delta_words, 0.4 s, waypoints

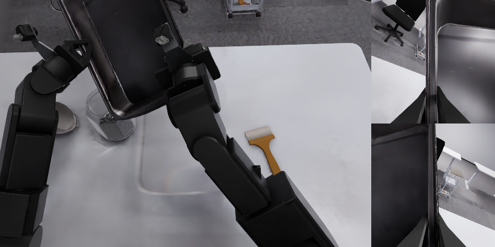R -17 389 371, -11 24 97, 91 -36 19, 12. L -248 453 448, 34 23 91, 73 -68 -10, 12. Camera 720, -3 89 46, 100 3 0

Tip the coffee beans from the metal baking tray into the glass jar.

R right 47 down 25 near 37 tipnear 7 cw 4 tipleft 6 close 12 L right 48 down 12 near 22 tipnear 6 cw 5 tipleft 5 close 12
